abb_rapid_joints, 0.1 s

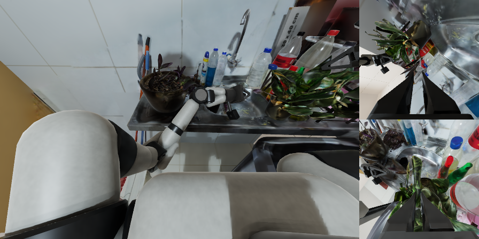R joints 25 115 63 -72 55 53 -90, 497 -508 271, 51 46 -73, 49 -85 -20, 10. L joints -15 -7 -34 -106 -116 -49 -9, 497 -254 145, 29 -94 -16, 64 31 -70, 19. Torso joints 671. Base. Camera 63 59 421, 70 0 -71, 0 -100 1
T_ROB_R: MoveAbsJ [25.3,114.6,63.0,-71.9,55.3,52.5,-89.9], vmax, fine, tool0;
T_ROB_R: g_MoveTo 10.1;
T_ROB_L: MoveAbsJ [-15.2,-6.6,-34.2,-105.9,-115.6,-49.1,-8.9], vmax, fine, tool0;
T_ROB_L: g_MoveTo 18.5;
Set_torso [670.9];
Set_base [0.0,0.0,0.0];

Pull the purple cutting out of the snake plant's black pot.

T_ROB_R: g_MoveTo 0.0;
T_ROB_L: MoveAbsJ [-20.3,-9.7,-34.4,-96.0,-117.0,-46.3,-4.6], vmax, fine, tool0;
T_ROB_L: g_MoveTo 19.4;
